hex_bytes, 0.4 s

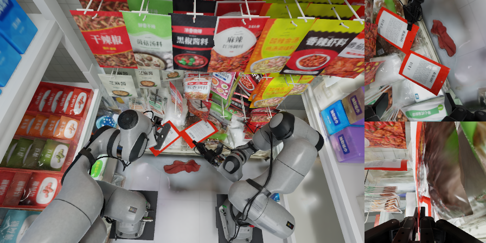R 93 1157 429, -71 14 69, 8 99 -12, 5. L -122 867 370, 14 95 26, -44 30 -85, 90. Camera 1277, 1 89 45, 100 -1 0

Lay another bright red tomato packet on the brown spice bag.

80884B8058108038057F4800800800800800800000
